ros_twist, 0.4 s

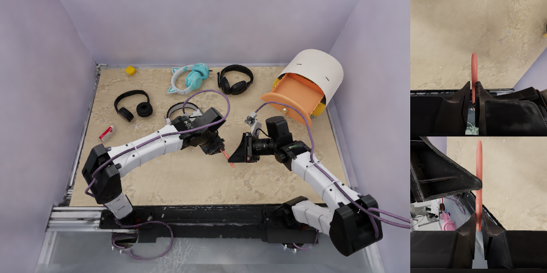R 185 -84 156, 18 84 -51, 27 -54 -80, 9. L 229 -43 155, 35 -33 -88, 45 -77 46, 9. Camera -150 6 984, 46 1 -89, 0 -100 -1

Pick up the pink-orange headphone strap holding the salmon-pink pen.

right_twist: {linear: {x: -0.001, y: 0.001, z: 0.001}, angular: {x: 0.00, y: 0.00, z: 0.00}}
right_gripper: {position: 0.000}
left_twist: {linear: {x: -0.001, y: -0.001, z: 0.000}, angular: {x: 0.00, y: 0.00, z: 0.00}}
left_gripper: {position: 0.000}
